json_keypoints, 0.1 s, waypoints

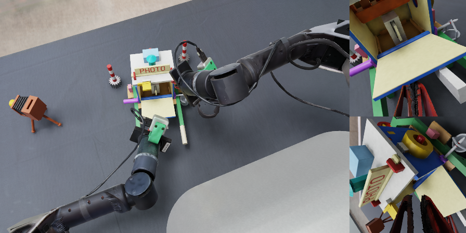R 493 -63 201, 60 20 -77, -73 -27 -63, 7. L 456 22 94, 79 -44 -42, -58 -74 -33, 2. Camera 169 79 783, 37 -16 -91, -40 -92 0
{"right": {"points": [421.5, -88.0, 294.0, 503.1, -59.8, 209.6, 483.6, -67.0, 192.6]}, "left": {"points": [360.5, 74.2, 144.9, 449.3, 13.6, 90.3, 462.4, 30.3, 97.7]}}

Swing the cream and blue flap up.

{"right": {"points": [422.1, -88.4, 294.1, 502.7, -59.9, 208.9, 483.7, -66.8, 192.6]}, "left": {"points": [379.0, 71.3, 169.6, 472.2, 7.8, 127.1, 484.0, 25.7, 131.8]}}
